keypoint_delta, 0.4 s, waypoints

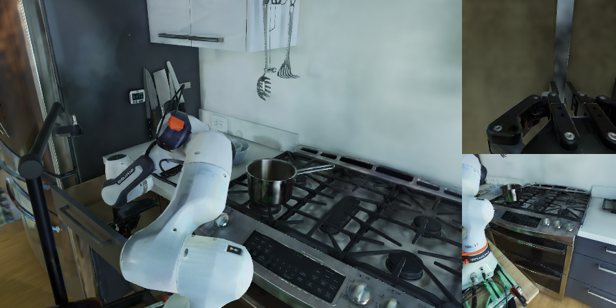R -410 818 1029, -2 100 -3, -66 -4 -75, 17. Camera 645, 0 41 91, 100 0 0

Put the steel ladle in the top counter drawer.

R499498500493499490511501510
